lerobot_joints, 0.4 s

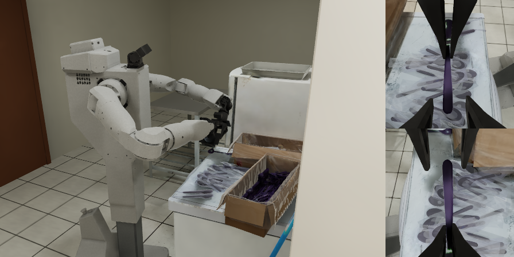R joints -76 -49 92 115 -67 -40 13, 497 31 206, 14 66 -74, 98 -22 -1, 6. L joints 62 59 -71 -106 35 22 64, 511 106 228, -14 -69 -71, -98 19 0, 34. Torso joints -168. Base. Head 6 55. Camera 685 -1646 917, -17 92 -34, 98 18 0
{"right_j1.pos": -75.8, "right_j2.pos": -48.5, "right_j3.pos": 91.6, "right_j4.pos": 115.3, "right_j5.pos": -66.6, "right_j6.pos": -40.1, "right_j7.pos": 12.7, "right_grip.pos": 7, "left_j1.pos": 62.4, "left_j2.pos": 58.9, "left_j3.pos": -71.4, "left_j4.pos": -105.9, "left_j5.pos": 35.1, "left_j6.pos": 22.1, "left_j7.pos": 63.9, "left_grip.pos": 38, "t1.pos": -168.1, "forward.pos": 0.0, "left.pos": 0.0, "turn_left.pos": 0.0, "pan.pos": 5.7, "tilt.pos": 54.8}

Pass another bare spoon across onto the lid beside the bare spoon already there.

{"right_j1.pos": -75.8, "right_j2.pos": -48.5, "right_j3.pos": 91.6, "right_j4.pos": 115.3, "right_j5.pos": -66.6, "right_j6.pos": -40.1, "right_j7.pos": 12.7, "right_grip.pos": 0, "left_j1.pos": 61.3, "left_j2.pos": 57.9, "left_j3.pos": -71.6, "left_j4.pos": -105.4, "left_j5.pos": 35.1, "left_j6.pos": 21.8, "left_j7.pos": 62.3, "left_grip.pos": 32, "t1.pos": -168.1, "forward.pos": 0.0, "left.pos": 0.0, "turn_left.pos": 0.0, "pan.pos": 5.7, "tilt.pos": 55.0}
